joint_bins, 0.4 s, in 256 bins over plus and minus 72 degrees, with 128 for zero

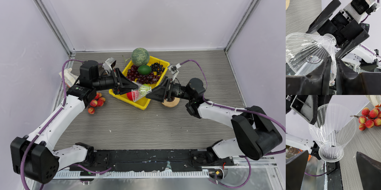R joints 28 83 35 57 -49 54, 247 -1 244, 20 97 9, 66 -7 -75, 80. L joints -17 70 54 -10 49 -66, 260 64 287, 33 -90 -27, 3 -28 96, 5. Camera -113 15 853, 50 2 -87, 0 -100 -3

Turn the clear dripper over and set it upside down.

129 129 128 130 129 128 242 128 128 128 128 128 128 0
